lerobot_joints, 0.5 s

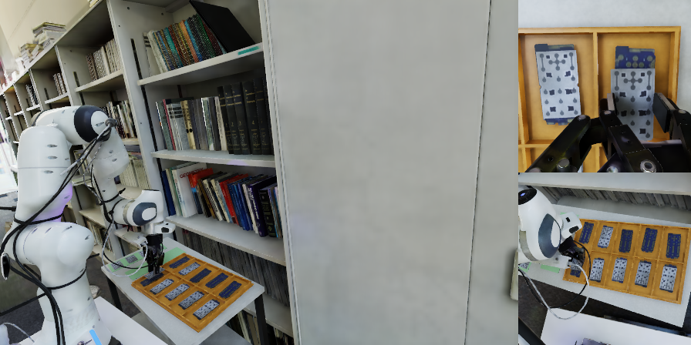R joints 11 14 9 -150 9 154 20, 351 144 13, -21 2 -98, 14 99 -1, 42. Camera -245 -837 643, 81 53 -25, 52 -84 -12
{"j1.pos": 11.2, "j2.pos": 14.2, "j3.pos": 9.0, "j4.pos": -149.7, "j5.pos": 8.5, "j6.pos": 154.1, "j7.pos": 20.5, "grip.pos": 48}

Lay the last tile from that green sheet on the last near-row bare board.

{"j1.pos": 11.2, "j2.pos": 14.4, "j3.pos": 9.1, "j4.pos": -149.4, "j5.pos": 10.7, "j6.pos": 154.4, "j7.pos": 20.4, "grip.pos": 34}
